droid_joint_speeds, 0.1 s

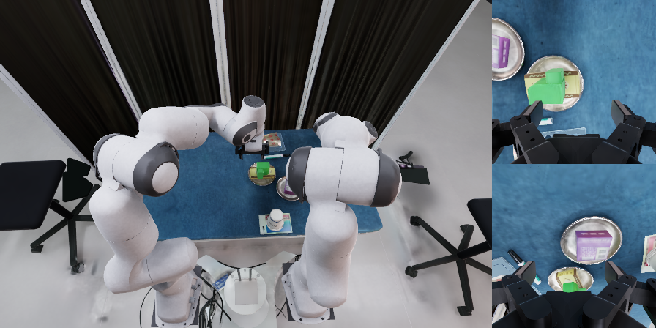R joints 82 10 -102 -145 50 128 3, 430 -322 143, 12 44 -89, -97 26 0, 82. L joints 15 17 -50 -121 18 130 91, 475 -60 175, 0 1 -100, 2 100 1, 80. Camera -180 -20 1102, 56 -1 -83, -4 -100 -1

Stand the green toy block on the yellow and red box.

[0.00, 0.00, 0.00, 0.00, 0.00, 0.00, 0.00, 0.03, 0.02, -0.01, -0.02, -0.01, 0.00, 0.00, 0.00, 0.06]
